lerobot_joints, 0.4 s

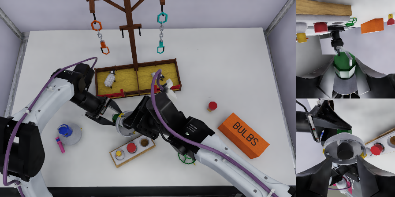R joints 44 87 67 -25 -7 72, 264 25 192, 42 58 -69, -24 -67 -71, 49. L joints -15 118 87 -67 47 -70, 296 79 128, -29 -68 -68, 87 -48 11, 36. Camera 68 -35 899, 37 2 -93, 0 -100 -2
{"right_j1.pos": 43.7, "right_j2.pos": 87.0, "right_j3.pos": 67.5, "right_j4.pos": -24.9, "right_j5.pos": -7.2, "right_j6.pos": 71.7, "right_grip.pos": 57, "left_j1.pos": -15.4, "left_j2.pos": 117.7, "left_j3.pos": 87.1, "left_j4.pos": -67.2, "left_j5.pos": 47.1, "left_j6.pos": -70.1, "left_grip.pos": 42}

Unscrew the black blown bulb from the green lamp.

{"right_j1.pos": 44.0, "right_j2.pos": 88.2, "right_j3.pos": 67.5, "right_j4.pos": -23.7, "right_j5.pos": -6.9, "right_j6.pos": 71.8, "right_grip.pos": 58, "left_j1.pos": -15.4, "left_j2.pos": 117.7, "left_j3.pos": 87.1, "left_j4.pos": -67.2, "left_j5.pos": 47.1, "left_j6.pos": -70.1, "left_grip.pos": 0}
